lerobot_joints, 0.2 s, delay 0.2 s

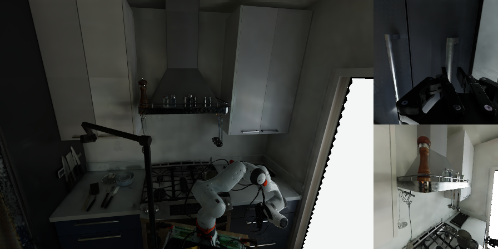R joints -51 59 -8 -100 96 114 -65, 476 -413 -71, 83 31 -47, 44 16 88, 26. Camera -803 -41 1051, 94 20 -29, 21 -98 1
{"j1.pos": -50.6, "j2.pos": 59.0, "j3.pos": -8.0, "j4.pos": -100.0, "j5.pos": 95.5, "j6.pos": 114.1, "j7.pos": -65.5, "grip.pos": 29}

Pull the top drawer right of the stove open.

{"j1.pos": -52.2, "j2.pos": 59.6, "j3.pos": -8.8, "j4.pos": -100.2, "j5.pos": 95.6, "j6.pos": 113.3, "j7.pos": -66.8, "grip.pos": 0}
